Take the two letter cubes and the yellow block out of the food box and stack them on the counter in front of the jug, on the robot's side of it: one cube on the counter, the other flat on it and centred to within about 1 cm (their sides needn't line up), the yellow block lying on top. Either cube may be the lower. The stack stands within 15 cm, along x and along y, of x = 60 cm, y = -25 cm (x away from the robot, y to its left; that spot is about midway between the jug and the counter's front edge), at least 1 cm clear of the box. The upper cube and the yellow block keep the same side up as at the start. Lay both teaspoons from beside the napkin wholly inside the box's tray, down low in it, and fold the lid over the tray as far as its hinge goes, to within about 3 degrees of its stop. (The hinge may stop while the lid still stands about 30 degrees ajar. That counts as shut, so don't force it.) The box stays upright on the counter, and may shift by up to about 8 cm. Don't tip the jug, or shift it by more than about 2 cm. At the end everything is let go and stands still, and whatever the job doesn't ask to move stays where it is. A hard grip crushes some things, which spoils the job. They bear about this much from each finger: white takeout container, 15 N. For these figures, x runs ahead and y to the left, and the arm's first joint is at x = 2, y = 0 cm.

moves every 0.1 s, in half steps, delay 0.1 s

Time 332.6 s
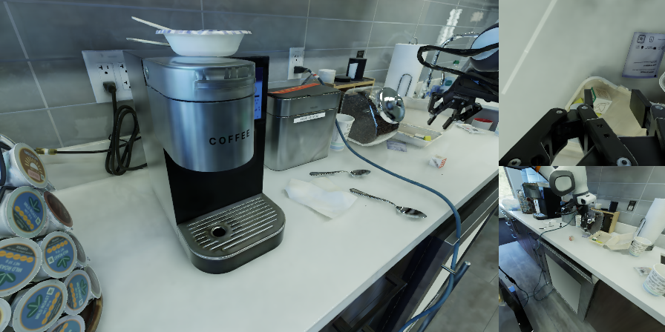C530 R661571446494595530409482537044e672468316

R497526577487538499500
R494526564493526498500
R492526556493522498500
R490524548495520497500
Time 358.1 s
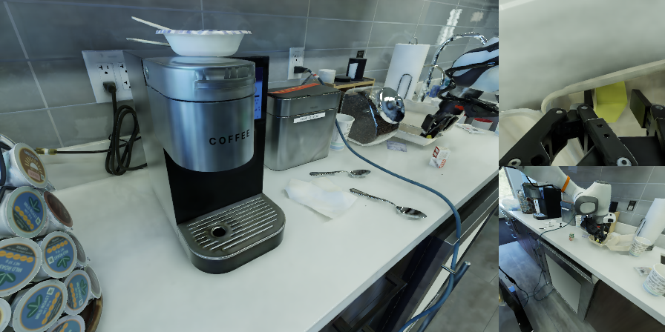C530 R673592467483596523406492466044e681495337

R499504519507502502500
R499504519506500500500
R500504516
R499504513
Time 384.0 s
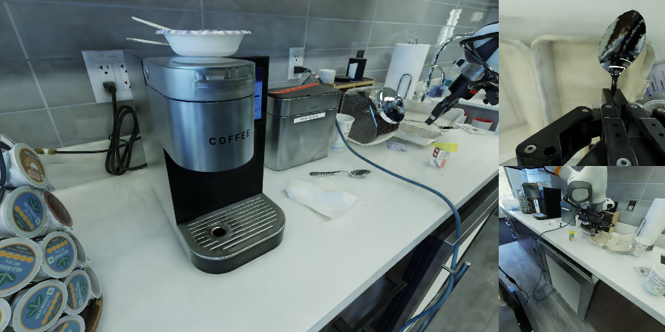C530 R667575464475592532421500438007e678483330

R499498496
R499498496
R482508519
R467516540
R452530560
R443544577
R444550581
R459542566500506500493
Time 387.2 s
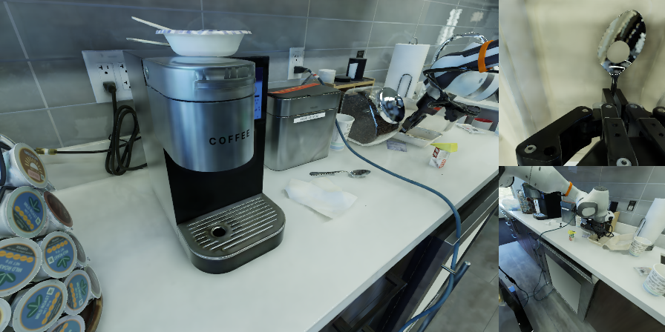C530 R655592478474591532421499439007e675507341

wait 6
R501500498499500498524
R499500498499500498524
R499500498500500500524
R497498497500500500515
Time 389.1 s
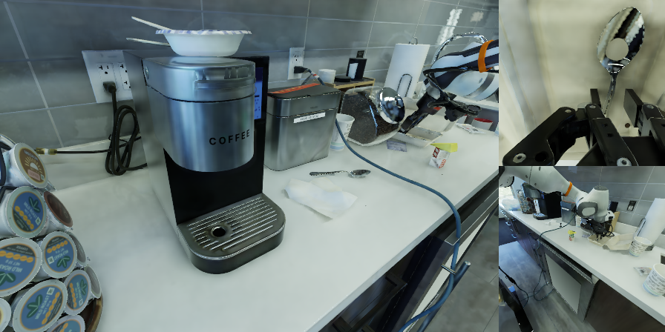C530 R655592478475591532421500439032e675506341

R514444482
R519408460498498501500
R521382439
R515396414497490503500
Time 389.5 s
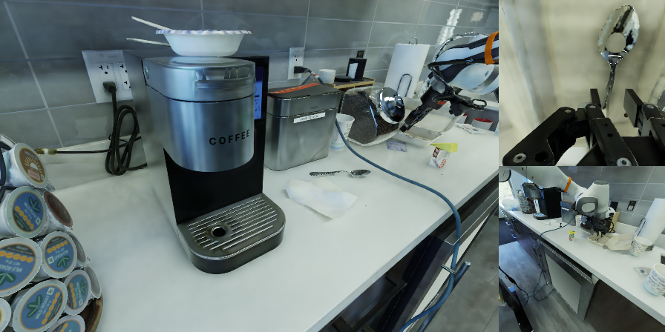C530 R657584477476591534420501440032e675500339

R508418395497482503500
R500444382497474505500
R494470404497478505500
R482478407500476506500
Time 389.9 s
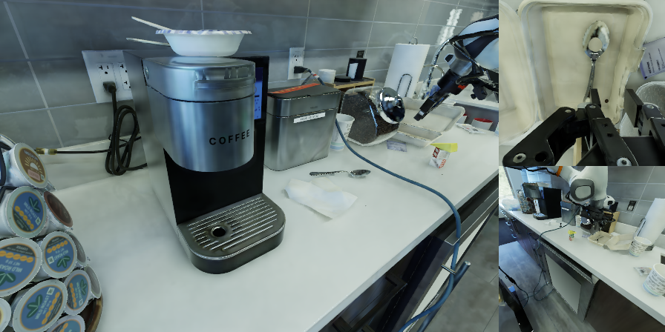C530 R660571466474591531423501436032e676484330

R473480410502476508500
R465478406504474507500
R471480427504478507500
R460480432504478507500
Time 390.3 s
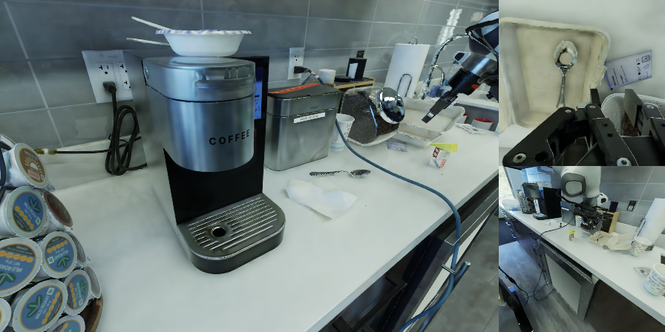C530 R657569454470591528430498429032e678474323

R446480435506476507500
R432484435506474507500
R444486452505480505500
R440486453506480507500
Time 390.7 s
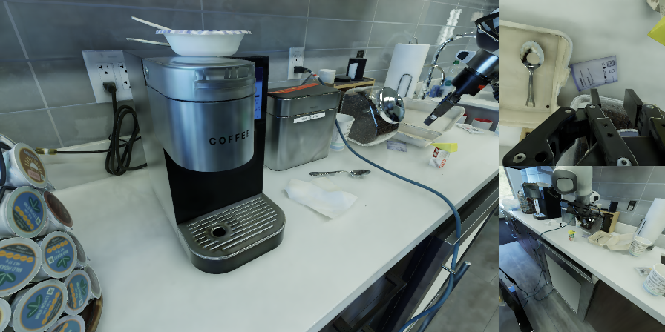C530 R650568443466591524437497423032e677468316

R437484454508478506500
R425486451508476506500
R439486464508480506500
R435484463506480507500
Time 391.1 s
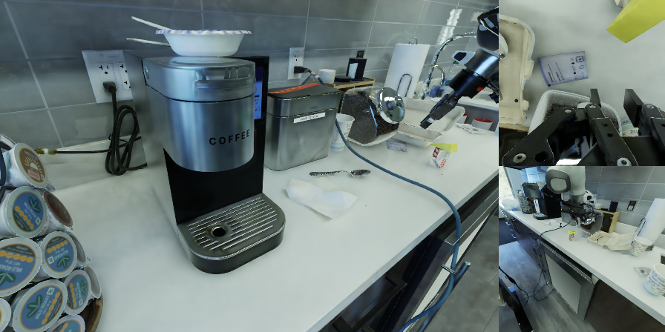C530 R641568435463590522444497417032e676465312

R432482462506478507500
R423482456508476506500
R436482469508480506500
R432482468508480506500
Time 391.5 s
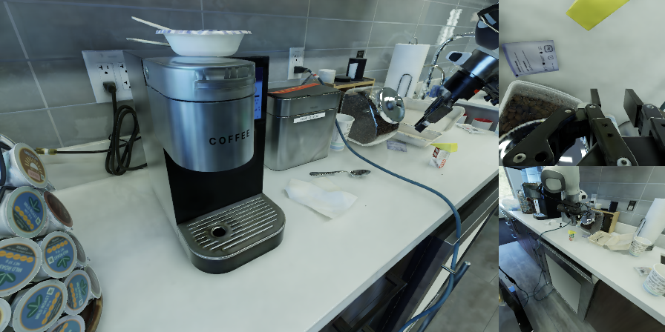C530 R632568428460590519451496413032e675462308

R428482469508480506500
R417484466508478506500
R432484476506482507500
R426482478506480507500
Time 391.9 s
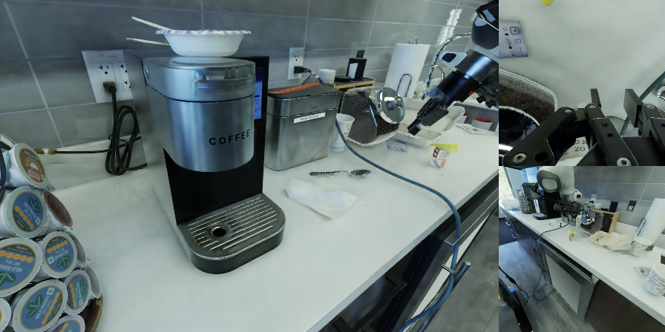C530 R623567421457589516458496409032e673461305

R422482479508478508500
R412482477508476508500
R426482486506482509500
R424482485506482509500
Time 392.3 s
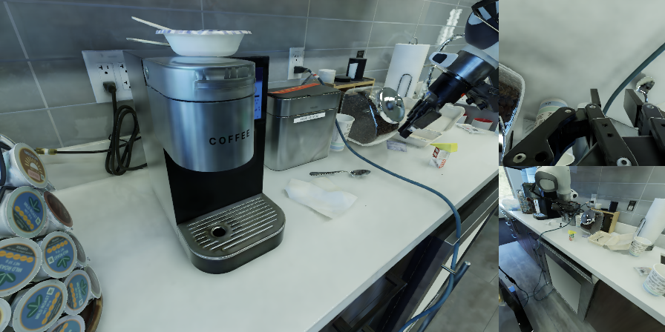C530 R613567415455588512467496406032e672460304

R419482484506480509500
R410482478508476508500
R424482487506480509500
R420482486506480509500
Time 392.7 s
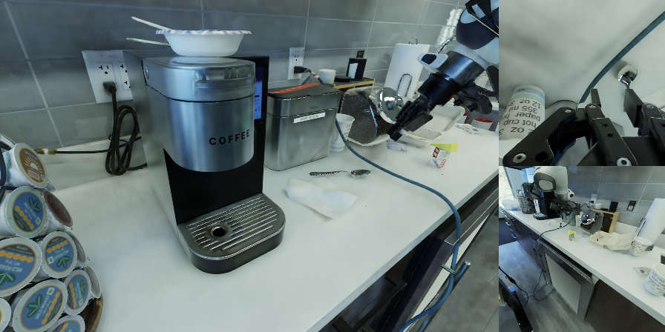C530 R602567410453588509475496403032e670460303

R417482484506480509500
R411484482506478509500
R421484490506482509500
R426486494506484509500
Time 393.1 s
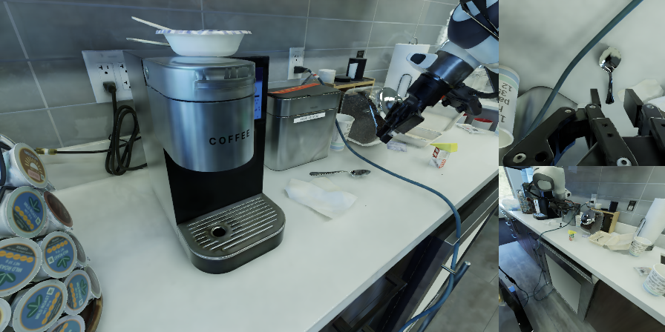C530 R592567404452587506483497402032e668460303

R436486500506484509500
R441488503504486509500
R444488508504486509500
R447490512504488509500
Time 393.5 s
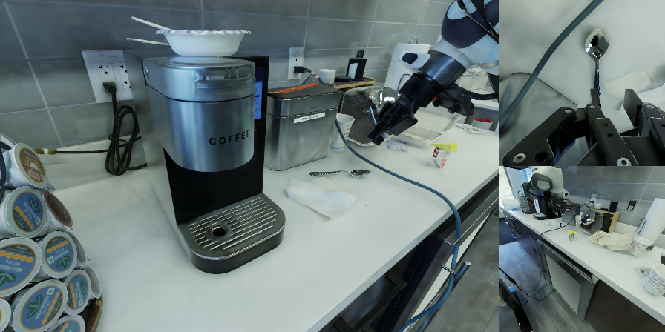C530 R586566400451587504489498401032e666460302

R452490514504490509500
R453488518504490509500
R456488520504490509500
R454488520504492509500
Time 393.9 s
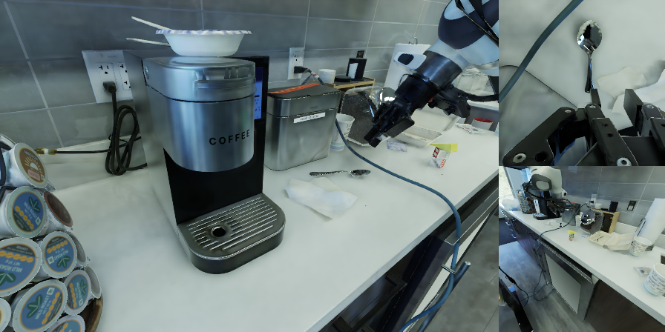C530 R582566397451587502492498400032e666460302

R454486520504492509500
R457486524504492509500
R461486527504494509500
R467486531504494509500
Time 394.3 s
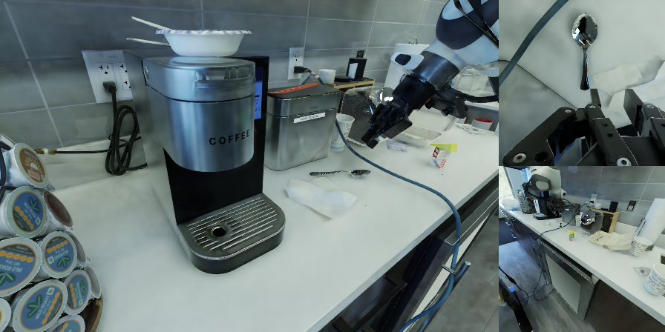C530 R580566396450587501494498400032e665460302

R471486532503494510500
R471486532503494510500
R471486532503496510500
R473486530502496508500
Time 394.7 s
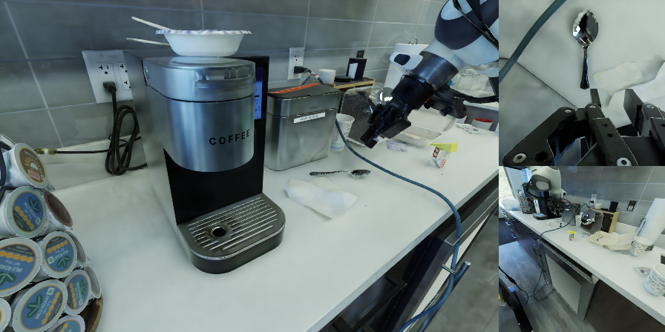C530 R579566396450587501495499400032e665460303

R479486524502498508500
R486486518
R494490508
R500492500
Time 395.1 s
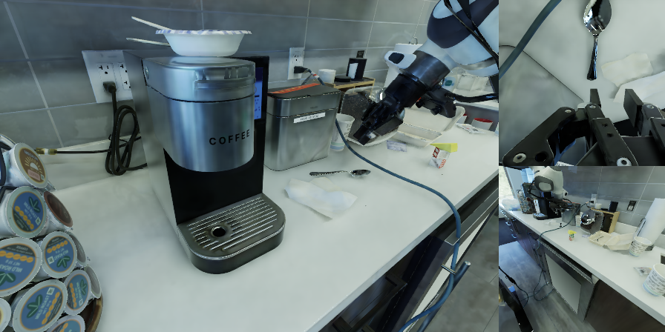C530 R576565400447585502496499400032e664462305

R503496495
R504498493
R504500493
R504500493
R504500493
R504500493
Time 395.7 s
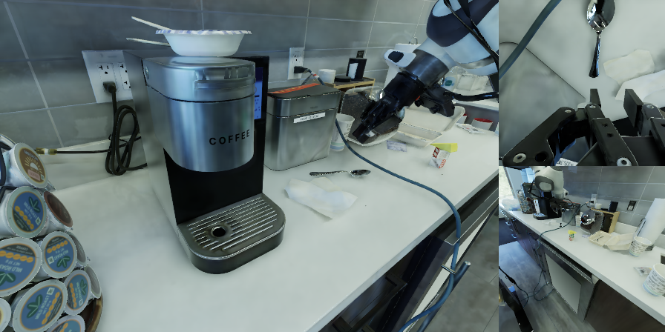C530 R576565401446584502496500400032e665462306

R505498495
R505498495
R505498495
R494524500
R482552503
R471578508
R459596517
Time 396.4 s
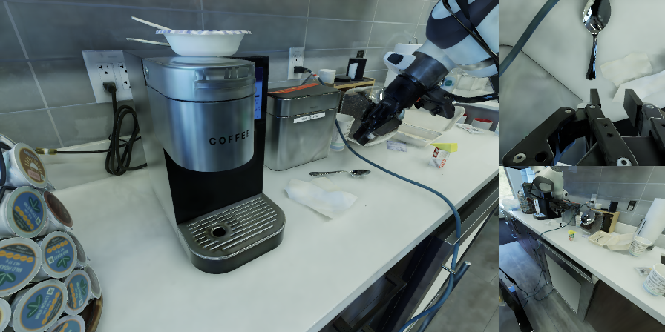C530 R575567399447585500496498400032e664463307

R454602522
R459580525
R464566530
R471554530506502500500
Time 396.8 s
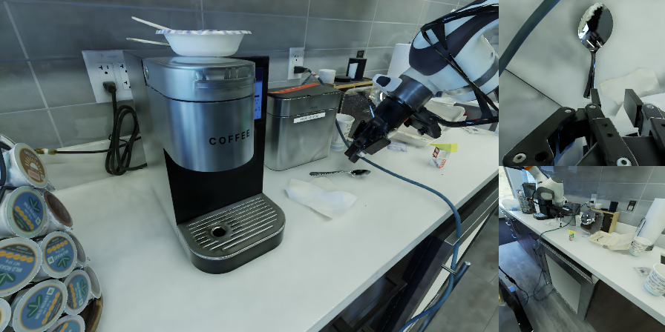C530 R572580399447585499496497400032e662468312

R475548529506502500500
R476544527506502500500
R477542524506502500500
R479538524
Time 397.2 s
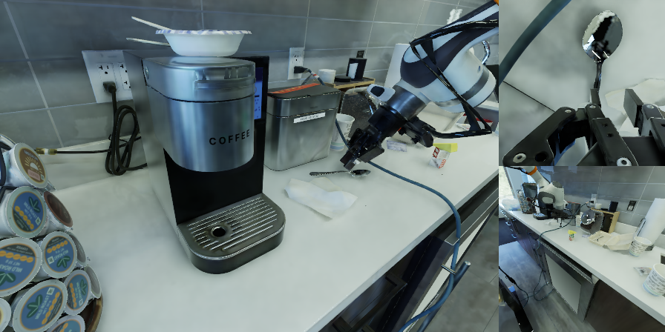C530 R571585400447585500495497400032e660471315

R479534524
R481532522
R481530522
R481532522
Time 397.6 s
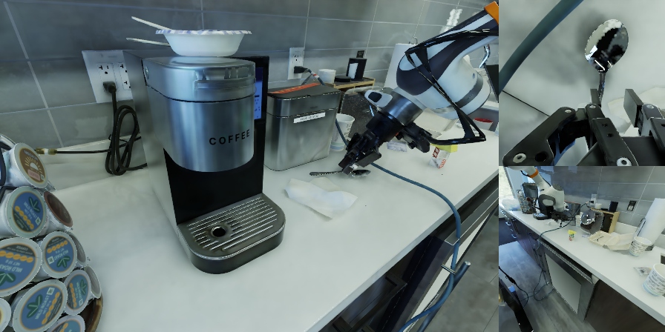C530 R570589400447585500495497400032e660472317

R483526521
R483522521
R482516519
R482512519
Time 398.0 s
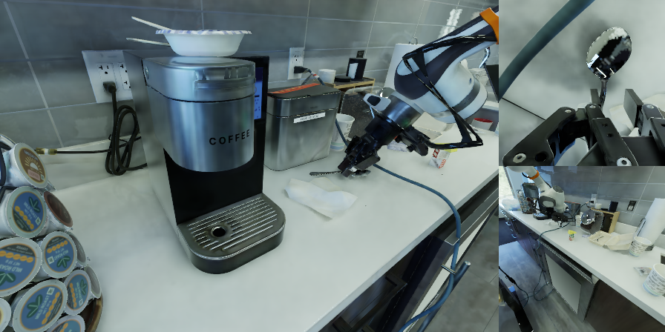C530 R570591400447585500495497400032e659473318

R482512519
R482512519
R486512516
R490512511
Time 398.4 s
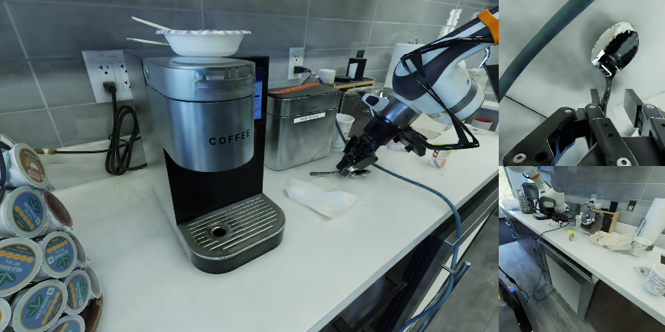C530 R569591401447585502495498400032e659474319

R496508507
R501502504
hold
R504496499
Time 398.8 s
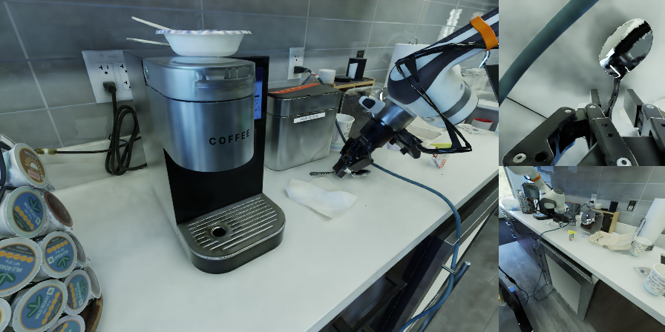C530 R568593403447584502494499400032e658476320

R504496499
R503498497
R505498497
R503498497
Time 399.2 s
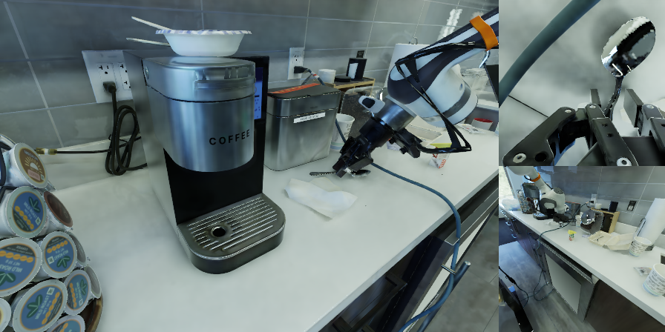C530 R568593403447585503495500400032e658476320

R503498497
R503498497
R503498497
R503498497498500499468
R503498497498500499468
R503498497498500499471
R503498495498500501480
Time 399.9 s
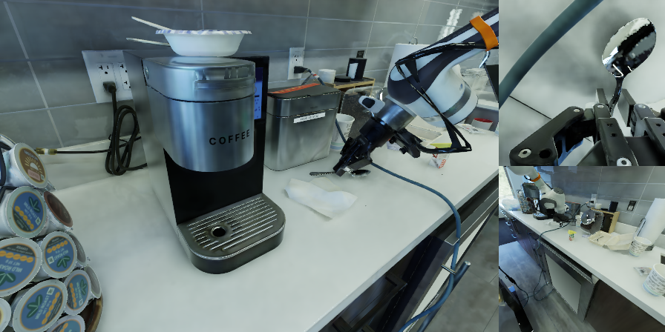C530 R568593403447585503495500400015e658476320

R501498496498500501490
R501498496498500501493
R501498496498500501493
R501498496498500501493
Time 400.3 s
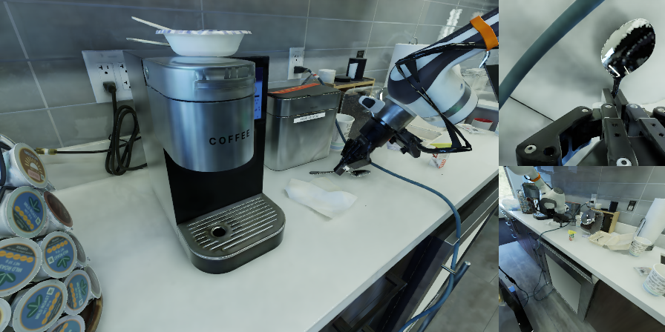C530 R568593403447585502495500400007e658476320

hold
hold
hold
hold
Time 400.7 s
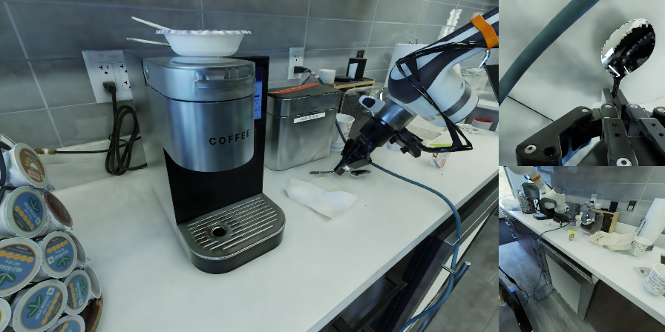C530 R568592403447585502495499400007e658475320

R506468492
R512438482
R526396473
R538364463
R558378470500506500493
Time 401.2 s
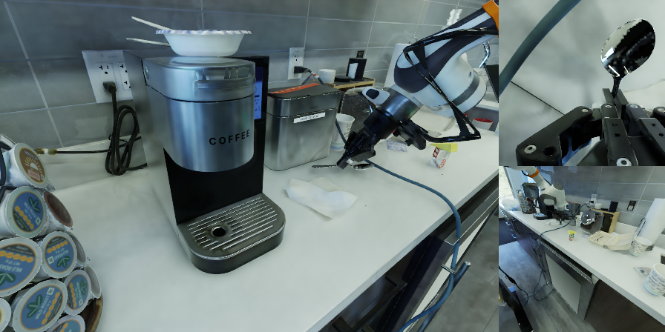C530 R569584402447585501496499400007e660472316

R576404480500512500493
R588436490500516500493
R568470493500514500493
R571488502500514500493
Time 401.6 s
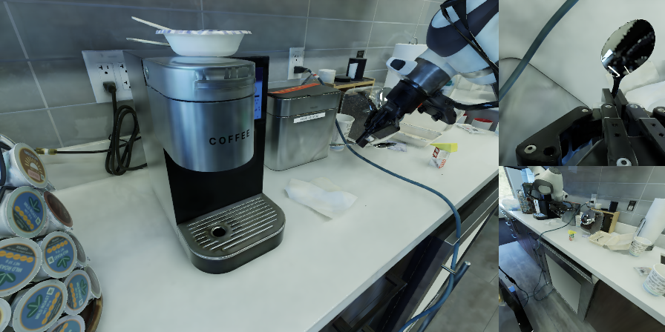C530 R580569401447585505490499400007e665462306

R573496510500516500493
R581498518500516500493
R569496519502514501493
R570494521502514501493
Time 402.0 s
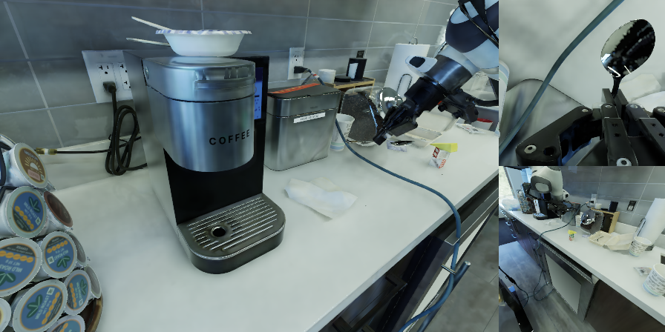C530 R591568403449585508482498402007e668459302

R571492521502514501493
R581492525502514501493
R565492520505510503493
R570492521505510503493
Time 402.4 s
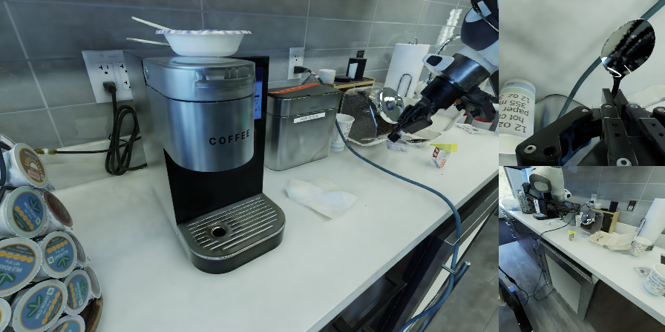C530 R603567407450586512473498404007e671458300

R571492521505510503493
R579492525504512501493
R565492520504508501493
R566492524504510501493
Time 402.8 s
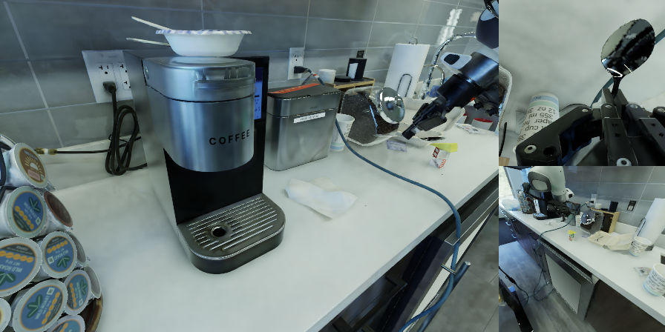C530 R615566410451585516465498406007e673457299

R567494528504510501493
R575494534504512501493
R561496530503510503493
R562496533503510503493
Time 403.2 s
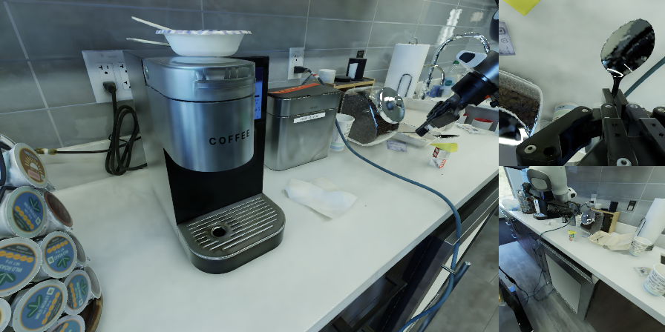C530 R627566414453586520458498409007e675457298

R562496542503510503493
R569494550504512501493
R554494548505508503493
R554496556505510503493
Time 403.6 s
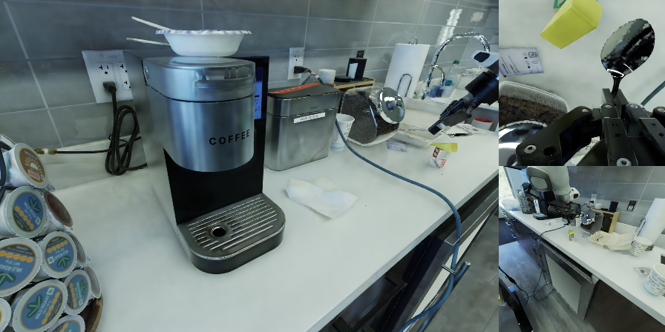C530 R638565418454586524451499413007e677457298

R553498563503512503493
R560502573503514503493
R549506568501512504493
R550510572501512502493
